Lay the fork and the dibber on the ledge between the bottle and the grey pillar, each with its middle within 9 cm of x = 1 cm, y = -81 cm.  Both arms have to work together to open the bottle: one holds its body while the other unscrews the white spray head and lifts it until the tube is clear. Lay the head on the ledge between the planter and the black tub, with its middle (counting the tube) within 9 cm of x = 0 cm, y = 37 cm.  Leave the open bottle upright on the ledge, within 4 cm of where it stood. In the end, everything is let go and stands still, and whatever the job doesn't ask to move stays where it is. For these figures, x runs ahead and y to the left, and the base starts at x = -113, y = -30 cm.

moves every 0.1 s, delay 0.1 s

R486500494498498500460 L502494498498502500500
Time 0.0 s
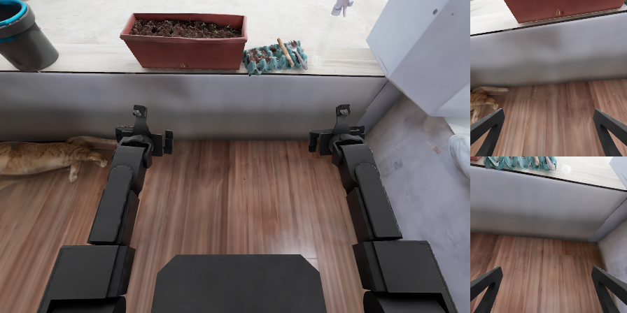C559 R572631352508554584599485500099e579608234 L437631351492552585599515500099e429608234

R474500488496496500460 L505490494495504500500
R474498489498496500460 L503486497498503500500
R468498489498495500479 L501483497498503501500
R468497487497495500495 L505485494495504500500
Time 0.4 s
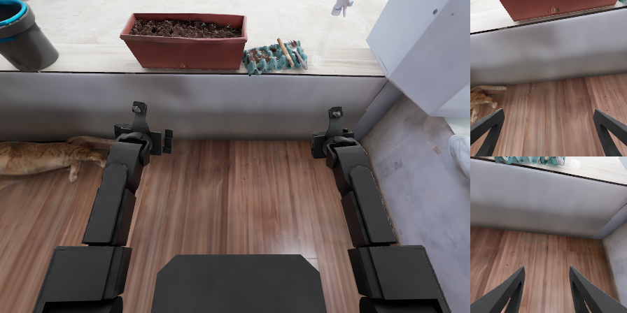C559 R566632349506558581599486503046e576608233 L438628350496557582599514495099e428607234

R462496485497494501500 L504479496496504501500
R460497484497494500500 L504478496497504501500
R461497485497494500500 L505477498497504501500
R462496485497494501500 L506476499497505501500
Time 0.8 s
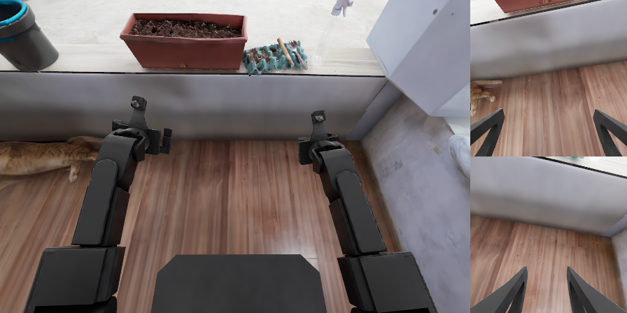C559 R553632343500563578598487511043e572610230 L440624346500565576599513489099e425607234

R463496485497494500500 L507475500497505500500
R463497484497495500500 L506476498497505500500
R461497484497495501500 L507477498497505501500
R461497483497494501500 L505477497497505501500
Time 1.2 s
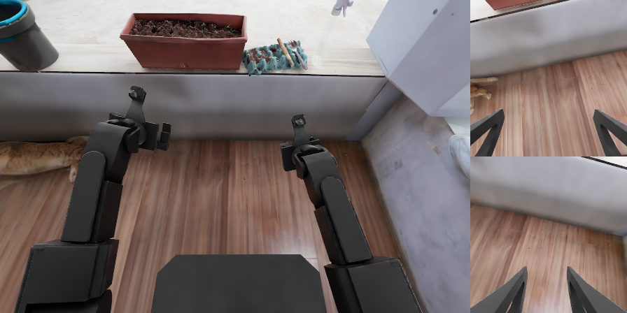C559 R539632337494567574598488519043e567611229 L442617344505570571598511482099e423606236

R462497484497494500500 L507476498497505500500
R464497484496494500500 L506477498497504501500
R462497484496494501500e493501502 L507477498497505501500
R463496485497495501500e495501503 L507478497497506501500
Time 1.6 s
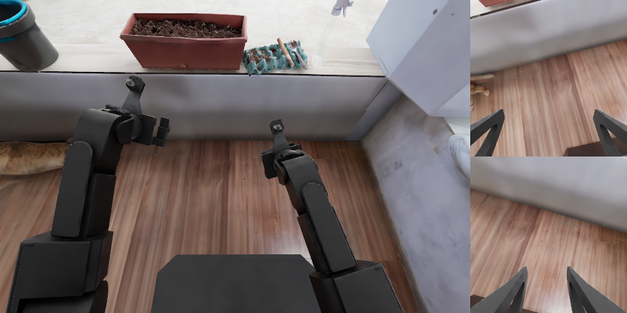C559 R525632331488572568596491526043e561611227 L444611342510576565597508476099e421604240

R463497484497494500500 L506478498497505501500
R463497485497494501500 L506479497496505501500
R461496484497494502500 L508478497496505500500e482488517
R463497483496495501500e492500505 L506478497497505501500e477485517
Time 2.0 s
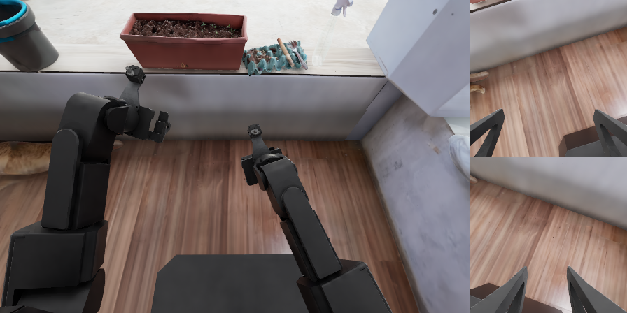C559 R511632326483576563594493534043e558611228 L447605339515581557595504469099e419602244

R464498483496495500500e495500508 L503479497497505503500
R463498484497493500500 L507480496496505501500
R467498488497495500500 L510482497497505500500e461470521
R476498493498497500500 L500487498499504504500e461470516
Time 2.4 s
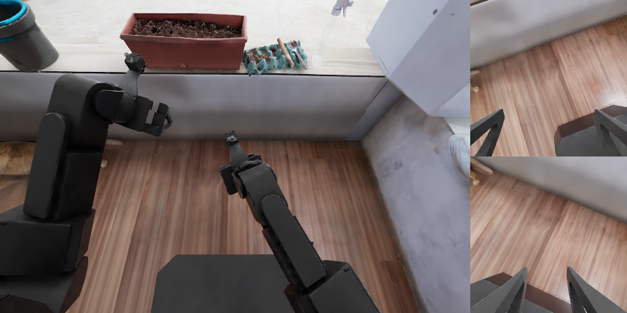C559 R498632319478579557591497540043e554611230 L450598337520584550593500464099e411597250

R480501493498497500500e502499514 L498489498499503504500
R484503493498497499500e508499516 L507491497497503500500
R484503494499495498500 L508490498498504500500e480478515
R489505495498497498500 L500490499499503503500
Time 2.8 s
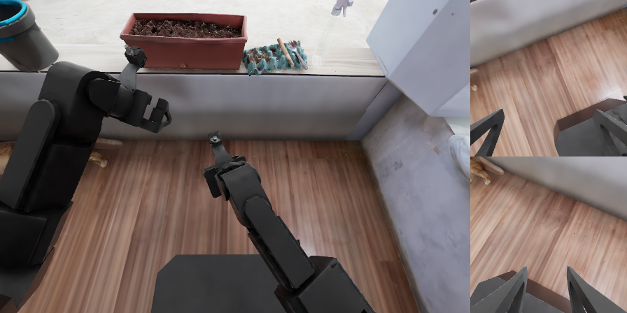C559 R489630316474580555590499543043e552611233 L451595336521586546592499460099e401589255

R490505495498498499500 L499493498500502503500
R491503496e506499513 L505495498499502500500
R490501496499498500500e507499516 L505496497e484480509
R491501498500496498500 L501494499500502502500e481476511
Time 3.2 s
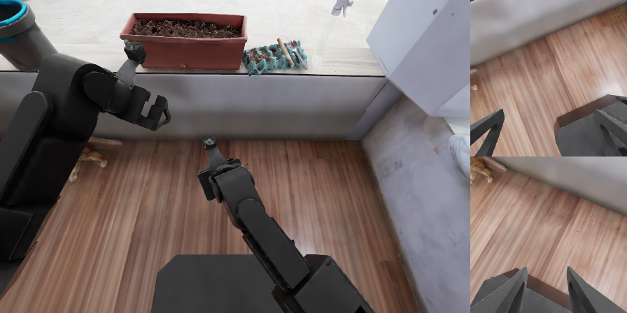C559 R485630314473581553590501544043e551611234 L451593335522587544591498459099e396583257

R497506498498498498500 L497494499500503504500
R495506496498498498500 L502495499
R496504498e505499509 L504498498e493488506
R498503499e506499509 L504498499e493489506
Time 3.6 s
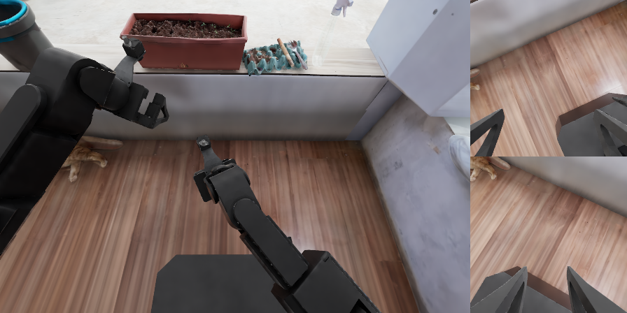C559 R483631313472581551589501546043e552611237 L451591335521588543591499458099e391578260

R500502501 L498498500
R504505500 L500498500
R504505500
R503505500
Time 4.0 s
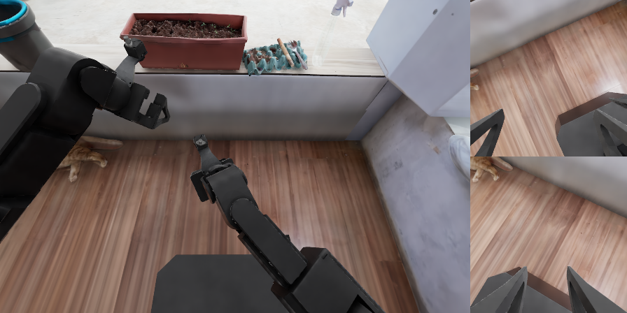C559 R482630313472581551588501547043e552611239 L451591335521588543590500457099e390576260

R502504500
hold
hold
B505499498
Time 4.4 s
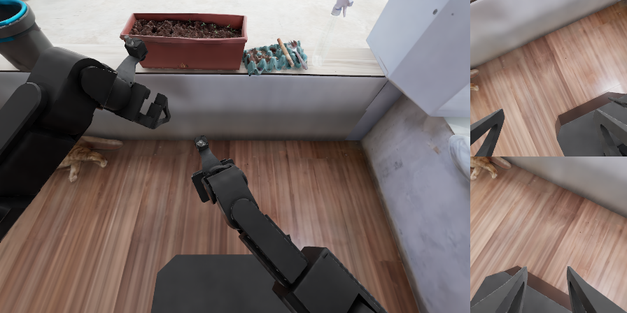C559 R482631313473582551588500547043e553611239 L452591335521588543590500457099e390575261

B510498497
B514497496
B518496496
B520496496
B520495495
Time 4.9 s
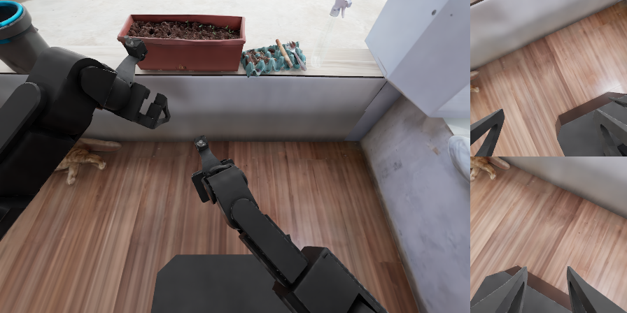C560 R487629311472582551588500548043e558609237 L456589332521588543590500457099e394574258

B520495495
B520495495
B520495496
B520495496
